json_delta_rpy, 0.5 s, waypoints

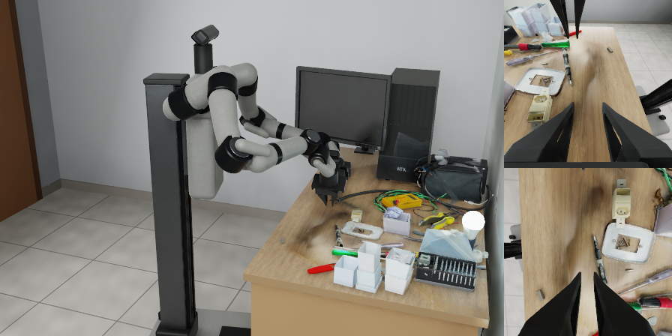R 451 -78 114, 6 34 -94, 99 -15 1, 17. L 449 91 90, -17 -85 -50, -98 20 0, 41. Base. Camera 432 -1733 829, -13 93 -34, 99 14 0

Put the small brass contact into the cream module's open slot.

{"right": {"position": {"x": 0.0, "y": 0.1, "z": 0.0}, "rotation": {"roll": 0.0, "pitch": 0.1, "yaw": 0.0}}, "base": {"forward": 24.0, "left": -3.7, "turn_left": 0.5}}
